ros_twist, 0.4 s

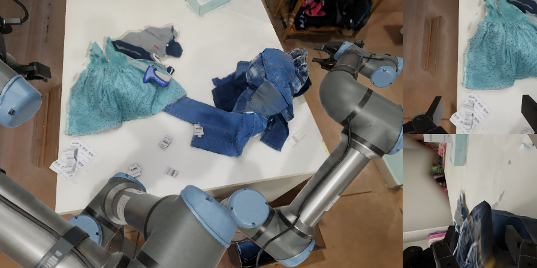R 592 -727 173, 63 71 -33, -22 -25 -94, 58. L 376 306 411, 46 1 -89, 1 -100 0, 88. Camera -116 3 977, 43 -17 -89, -19 -98 10

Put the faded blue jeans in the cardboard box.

right_twist: {linear: {x: 0.048, y: 0.053, z: -0.025}, angular: {x: -0.01, y: 0.01, z: 0.01}}
right_gripper: {position: 0.019}
left_twist: {linear: {x: 0.000, y: 0.000, z: 0.000}, angular: {x: 0.00, y: 0.00, z: 0.00}}
left_gripper: {position: 0.088}
